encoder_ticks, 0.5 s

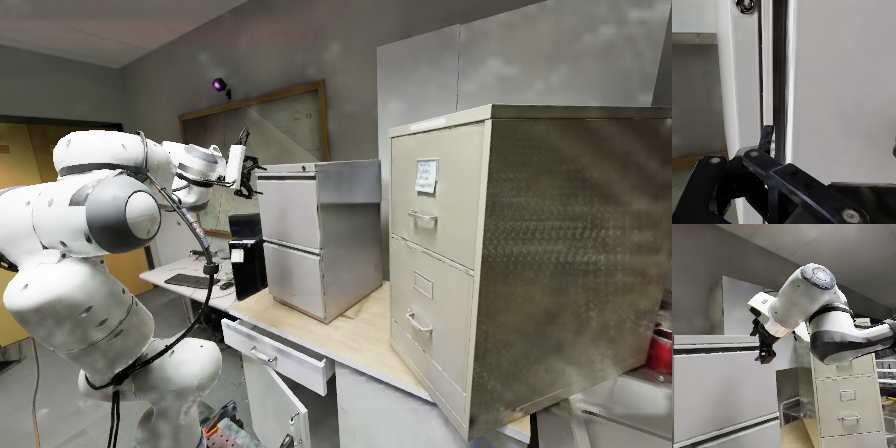R joints 32 -27 1 -120 -66 136 -16, 535 219 623, 94 -14 -31, -31 4 -95, 87. Camera -176 -565 690, 81 54 -23, 54 -84 -5
2412,1737,2065,678,1301,3596,1866,87

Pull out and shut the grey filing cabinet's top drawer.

done
